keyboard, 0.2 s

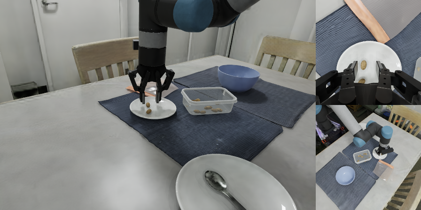R -7 282 587, 0 100 -1, 98 0 21, 36. Camera 319, 2 46 89, 100 -5 0

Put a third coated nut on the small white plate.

> d68 r38 w6 q4
